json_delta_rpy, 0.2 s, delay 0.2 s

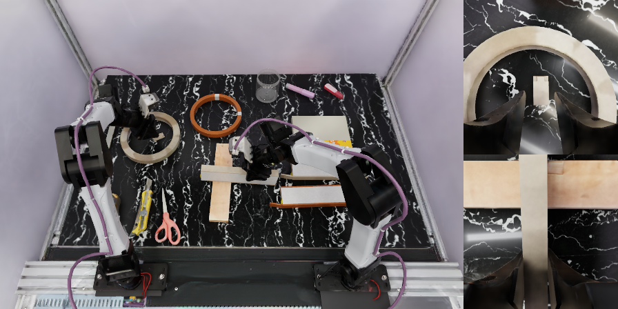R 300 -25 54, 2 70 -72, 100 -4 -1, 22. L 480 298 46, 37 -66 -66, -86 -52 3, 37. Camera -174 7 949, 52 2 -85, 1 -100 -2

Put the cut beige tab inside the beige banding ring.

{"right": {"grip": 0.00}, "left": {"position": {"x": -2.9, "y": 6.3, "z": 5.9}, "rotation": {"roll": 1.2, "pitch": 0.8, "yaw": 1.6}}}
